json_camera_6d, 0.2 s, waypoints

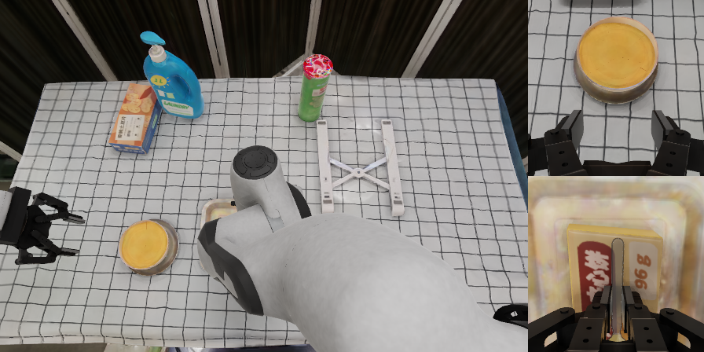R -7 132 798, 2 47 88, 0 88 -47, 9. L -398 125 697, 51 33 79, 0 92 -38, 55. Camera 839, -2 -38 -92
{"right": {"position": [-0.007, 0.132, 0.798], "rotation": [1.000, -0.012, -0.016, 0.003, 0.882, -0.471], "gripper": 0.009}, "left": {"position": [-0.398, 0.125, 0.697], "rotation": [0.858, -0.197, -0.475, 0.001, 0.924, -0.381], "gripper": 0.055}}

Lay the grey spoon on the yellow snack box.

{"right": {"position": [-0.007, 0.132, 0.796], "rotation": [1.000, -0.012, -0.015, 0.004, 0.882, -0.471], "gripper": 0.034}, "left": {"position": [-0.398, 0.125, 0.697], "rotation": [0.858, -0.197, -0.475, 0.001, 0.924, -0.381], "gripper": 0.055}}
